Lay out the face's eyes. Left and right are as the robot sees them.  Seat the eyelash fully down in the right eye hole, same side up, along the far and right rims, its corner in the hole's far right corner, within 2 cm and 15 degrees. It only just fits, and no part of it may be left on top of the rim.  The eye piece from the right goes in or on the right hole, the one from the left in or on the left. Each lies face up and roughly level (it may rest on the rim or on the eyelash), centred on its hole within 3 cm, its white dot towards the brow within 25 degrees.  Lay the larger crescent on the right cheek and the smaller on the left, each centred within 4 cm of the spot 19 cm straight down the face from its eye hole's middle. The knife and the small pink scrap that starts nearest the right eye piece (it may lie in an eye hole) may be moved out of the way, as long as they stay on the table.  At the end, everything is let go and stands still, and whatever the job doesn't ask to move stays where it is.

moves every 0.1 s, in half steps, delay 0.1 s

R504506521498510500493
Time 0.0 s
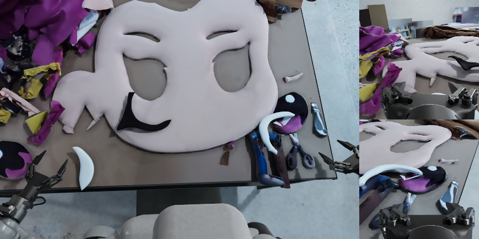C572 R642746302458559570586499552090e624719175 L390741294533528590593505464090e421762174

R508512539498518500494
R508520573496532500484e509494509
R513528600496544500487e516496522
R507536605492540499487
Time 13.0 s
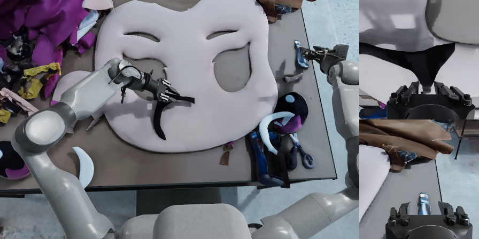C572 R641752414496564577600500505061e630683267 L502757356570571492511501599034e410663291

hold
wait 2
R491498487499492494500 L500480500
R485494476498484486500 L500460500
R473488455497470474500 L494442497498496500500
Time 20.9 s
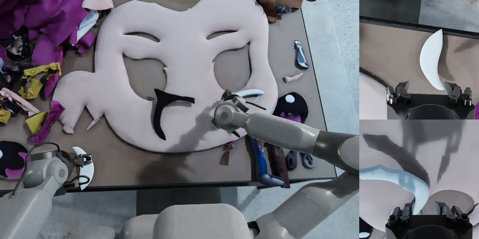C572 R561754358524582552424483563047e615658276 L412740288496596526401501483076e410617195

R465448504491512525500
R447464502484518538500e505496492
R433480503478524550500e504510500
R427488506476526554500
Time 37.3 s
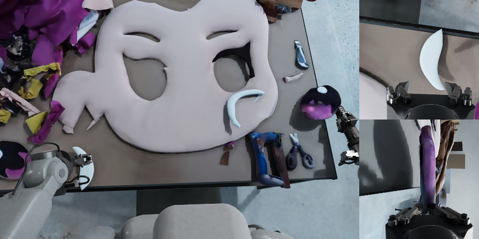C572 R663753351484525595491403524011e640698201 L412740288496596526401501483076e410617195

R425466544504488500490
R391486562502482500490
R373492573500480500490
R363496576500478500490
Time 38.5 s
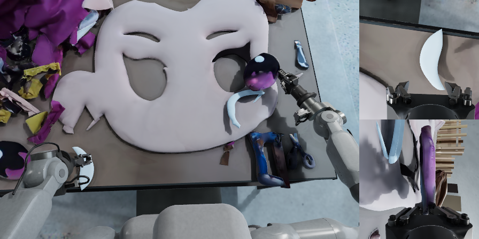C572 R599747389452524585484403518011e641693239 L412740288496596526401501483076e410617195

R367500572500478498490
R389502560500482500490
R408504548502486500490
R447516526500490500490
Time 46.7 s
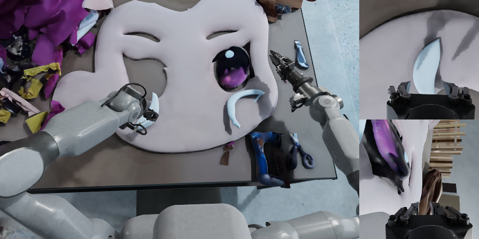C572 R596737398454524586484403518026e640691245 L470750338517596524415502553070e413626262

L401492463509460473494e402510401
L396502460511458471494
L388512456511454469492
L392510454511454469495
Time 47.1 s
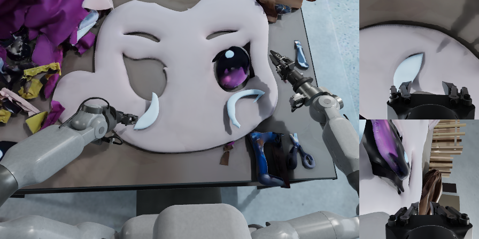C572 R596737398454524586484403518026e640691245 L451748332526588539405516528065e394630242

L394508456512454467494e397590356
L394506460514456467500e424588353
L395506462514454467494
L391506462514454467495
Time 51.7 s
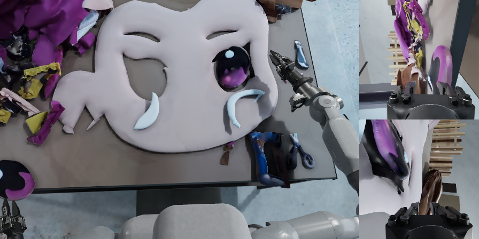C572 R596737398454524586484403518026e640691245 L347754252457513589503599487048e383653177

L510560479510490503500e497596437
L501556492510492503500
L500550498508494503500
L498528500e505542476
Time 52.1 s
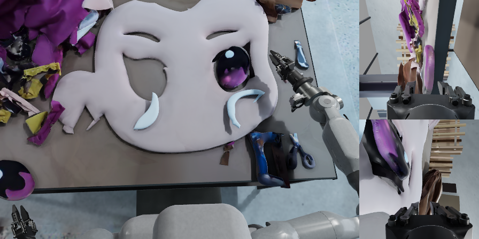C572 R596737398454524586484403518026e640691245 L349764248451505587502600495048e381668169

L500510500e513514475
L496498498
hold
hold
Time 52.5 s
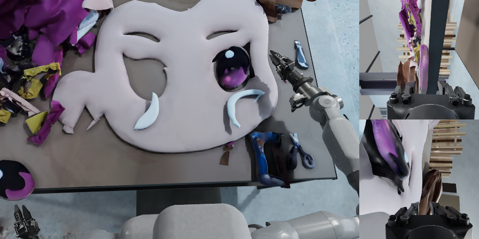C572 R596737398454524586484403518026e640691245 L349766248450504586501600496048e381673167

L493500511
L485500525500498500500
L475498542500496500500e515516475
L470496553500496500500e517524472
L473490545504494500500
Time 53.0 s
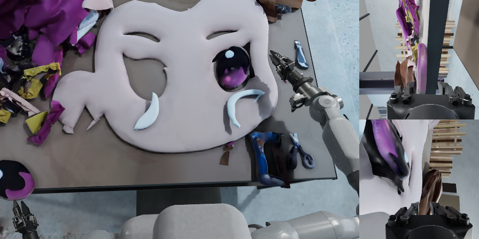C572 R596737398454524586484403518026e640691245 L345767254448506585502600494048e382675165

L482494536
L494496519500498500460
L497492508500500500460
L500494502500500500463e509500487
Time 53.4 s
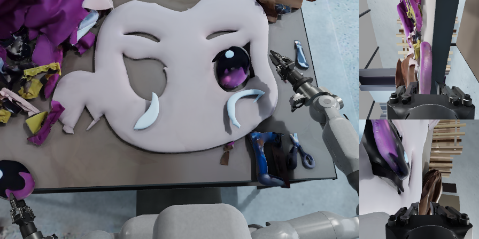C572 R596737398454524586484403518026e640691245 L342766260446504584501600496028e383678164

L500498500500500500482e509502489
L502502498500500498488
L502504498500500498488
L502504498500500498488
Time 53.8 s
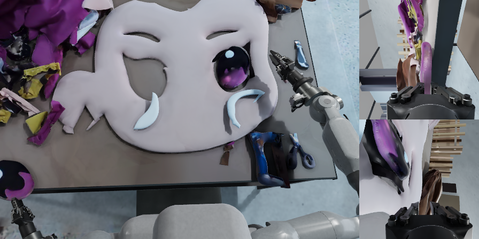C572 R596737398454524586484403518026e640691245 L342765260446504584501600496013e384678163

L502504498
L500502498
hold
L500482500
L500462500
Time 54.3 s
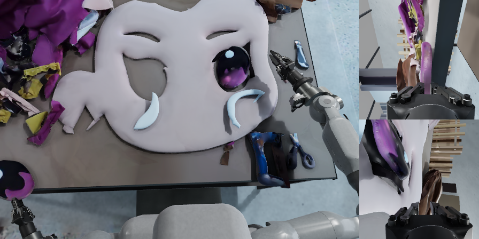C572 R596737398454524586484403518026e640691245 L342765260446504584502600496013e384676162

L502426500
L503402506
L516406520502504502490
L529420533502508502490
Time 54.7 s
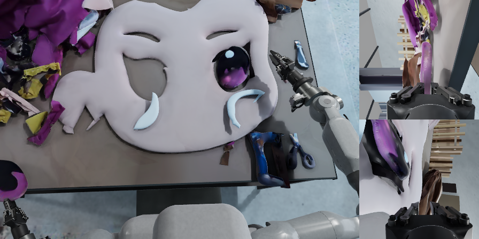C572 R596737398454524586484403518026e640691245 L342752259446505584502600495013e390666159

L552444558500514500490
L570460576498518500490
L588478592500522500490
L596488599500524500490e459504540
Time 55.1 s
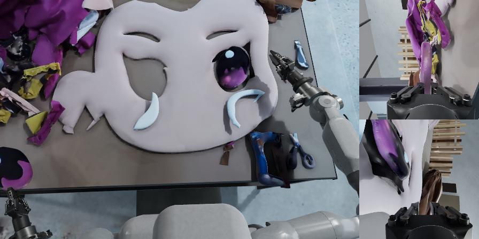C572 R596737398454524586484403518026e640691245 L353743270454507589502600493013e393658161

L598492601498526500490e453510547
L596492599498524500490
L596490599500524500490
L600490599500526498490
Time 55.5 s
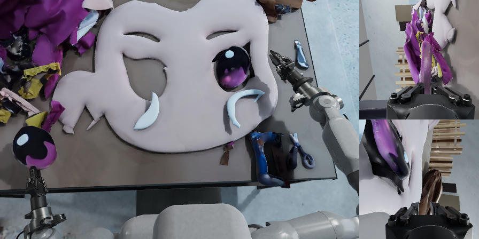C572 R596737398454524586484403518026e640691245 L371743290469510595501600490013e384661169

L598488601500524500490
L596486601500524500490e449538565
L598484599502524500490e450540571
L594488597500524500490
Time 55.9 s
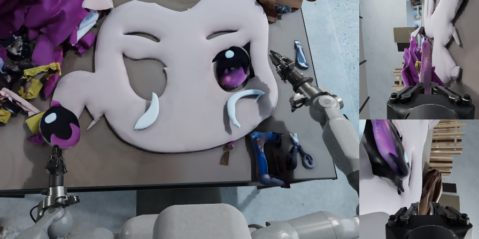C572 R596737398454524586484403518026e640691245 L390743309486512598501599488013e374669180

L596490597500524498490
L592484599502524500490
L592486599502524500490
L588484600502522500490
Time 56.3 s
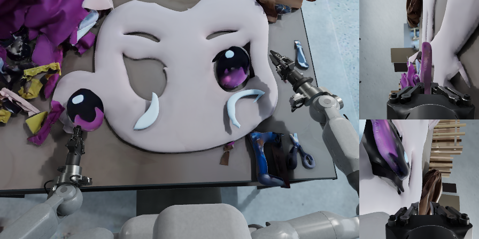C572 R596737398454524586484403518026e640691245 L410744328503515599500599485013e366680195

L588484600502522500490
L588484600502522500490
L588484600500522500490
L588484600500522500490
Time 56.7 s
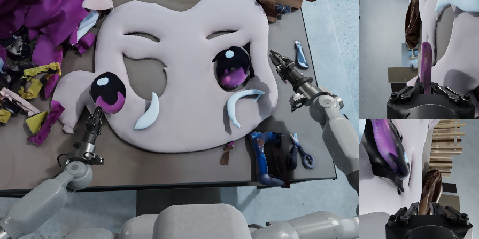C572 R596737398454524586484403518026e640691245 L429744347519517597498598483013e362693214

L586482600502522498490
L584486600502522498490
L574488595502520500490e525566587
L569490588500518500490e530566580
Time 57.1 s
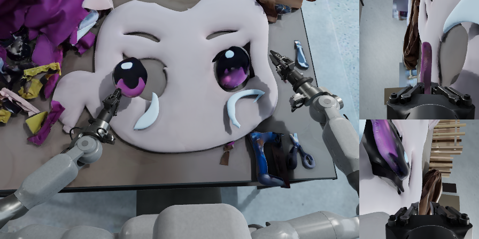C572 R596737398454524586484403518026e640691245 L448743365535519592495598482013e364704233

L543506563500510498490
L525516543502506498490
L508530521
L501536510
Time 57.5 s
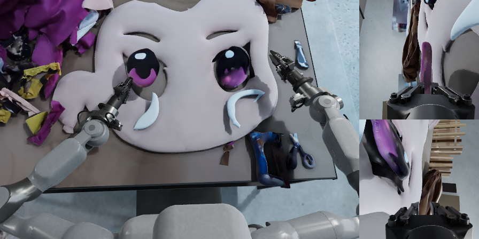C572 R596737398454524586484403518026e640691245 L457746376543519588494598482013e368713244

L496522504
L500504502
L500492504
L500492504
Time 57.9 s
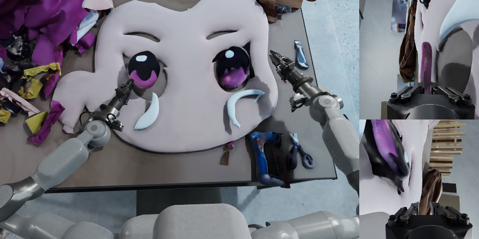C572 R596737398454524586484403518026e640691245 L456751376543519588494598481013e369714245

L500492502
L502492502
L500494502
L500494502
hold
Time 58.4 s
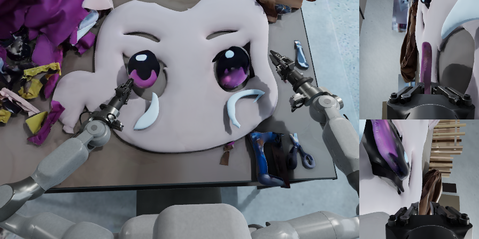C572 R596737398454524586484403518026e640691245 L457750376543519588494598482013e369714245

hold
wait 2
L500512500
L500524500
L500534498
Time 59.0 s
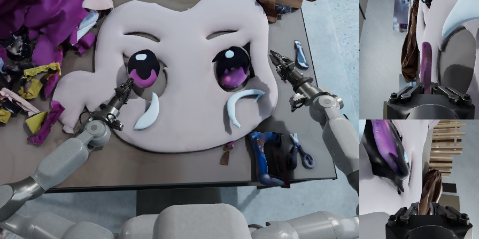C572 R596737398454524586484403518026e640691245 L456750377543518589495598483013e369715245

L500534498
L500520498498498500515
L500508498498498500515
L502502498500500500512
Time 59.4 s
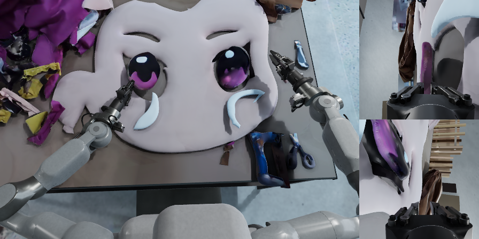C572 R596737398454524586484403518026e640691245 L456755377542518589495598482019e370716246

hold
hold
hold
hold
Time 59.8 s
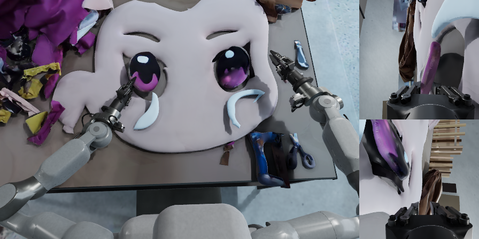C572 R596737398454524586484403518026e640691245 L457754376542518589495598483026e370716246

hold
hold
hold
hold
L500504502489500507500
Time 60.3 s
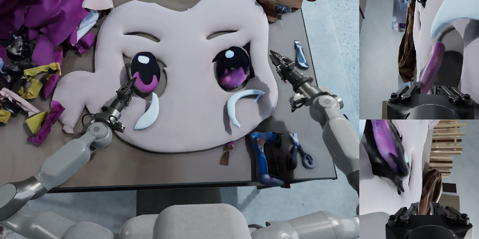C572 R596737398454524586484403518026e640691245 L457755376542518589495598482026e370716246

L500510502477500512500
L503504506462500518512
L503508508449500525512
L505496511453500525514
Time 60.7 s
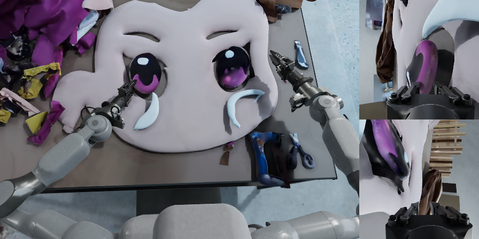C572 R596737398454524586484403518026e640691245 L457761375539544581484590459033e371713251

L498496514457498523508
L494494503470498515506e523492549
L488484497485498508500e510496519
L479474476494498503500
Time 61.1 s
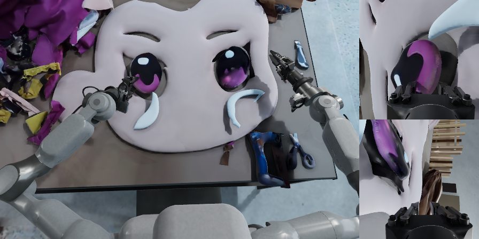C572 R596737398454524586484403518026e640691245 L457760376531569566472573437044e375709261

L478460459
L466432442
L463412430
L449408430
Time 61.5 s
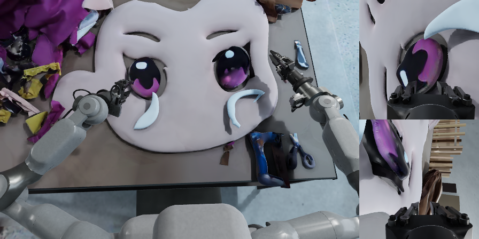C572 R596737398454524586484403518026e640691245 L451752366530571564472570435045e371706254

L439418433
L445442450e476488429
L462458466e486496448
L484484480
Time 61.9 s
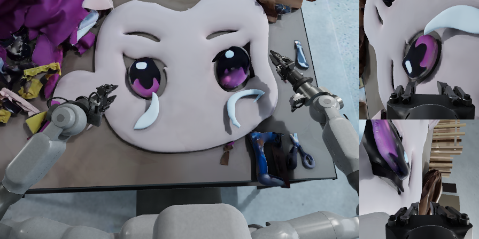C572 R596737398454524586484403518026e640691245 L440738355530570565472571436045e365701240

L493494493
hold
hold
hold
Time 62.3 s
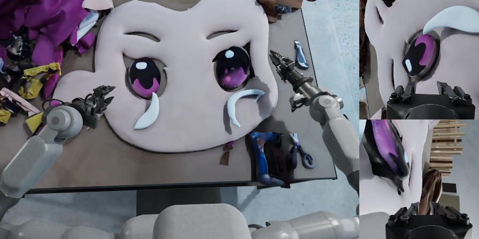C572 R596737398454524586484403518026e640691245 L439737353530570565472571436045e364701238

hold
hold
hold
hold
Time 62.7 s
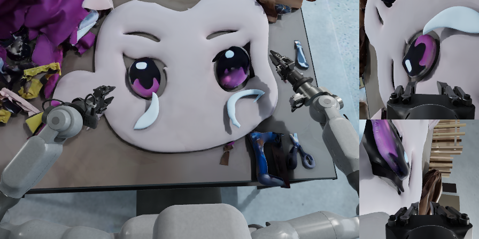C572 R596737398454524586484403518026e640691245 L439737353530570565472571436045e364701238

hold
hold
hold
hold
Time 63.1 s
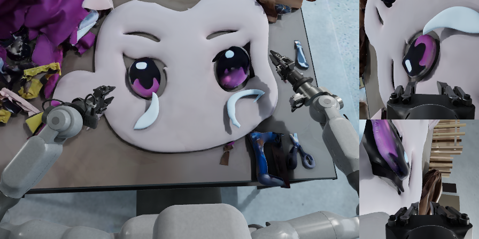C572 R596737398454524586484403518026e640691245 L439737353530570565472571436045e364701238

hold
hold
hold
hold
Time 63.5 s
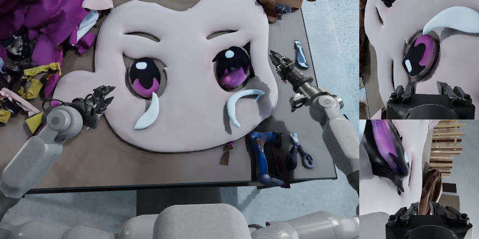C572 R596737398454524586484403518026e640691245 L439737353530570565472571436045e364701238

done
